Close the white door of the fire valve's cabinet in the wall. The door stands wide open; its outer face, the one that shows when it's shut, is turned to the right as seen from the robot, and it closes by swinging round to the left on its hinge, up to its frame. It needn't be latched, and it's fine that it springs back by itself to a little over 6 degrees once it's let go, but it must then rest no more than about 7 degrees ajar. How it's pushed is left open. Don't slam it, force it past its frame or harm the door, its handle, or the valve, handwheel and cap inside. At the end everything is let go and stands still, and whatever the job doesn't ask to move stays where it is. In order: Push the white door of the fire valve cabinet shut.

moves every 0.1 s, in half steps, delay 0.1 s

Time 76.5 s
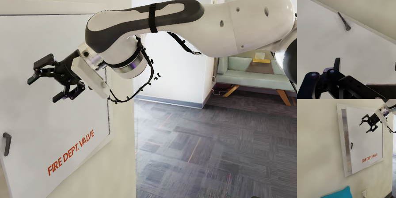C520 R420555411417556491454424453088e580517369

hold
hold
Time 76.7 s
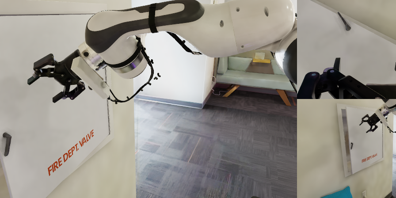C520 R420555411417556491454424453088e580517369

hold
hold
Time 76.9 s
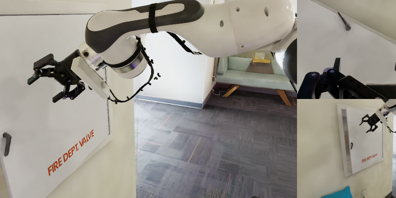C520 R420555411417556491454424453088e580517369

hold
hold
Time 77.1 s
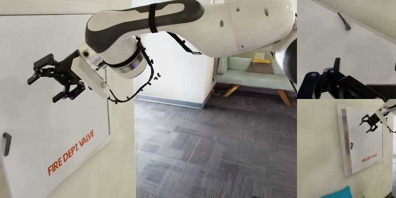C520 R420555411417556491454424453088e580517369

hold
hold
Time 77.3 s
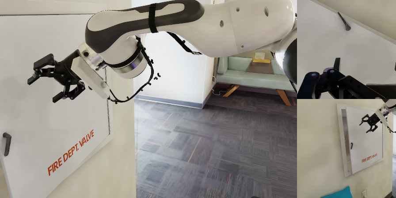C520 R420555411417556491454424453088e580517369

hold
hold
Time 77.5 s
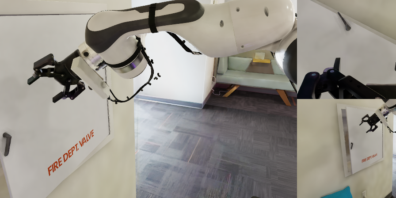C520 R420555411417556491454424453088e580517369

done
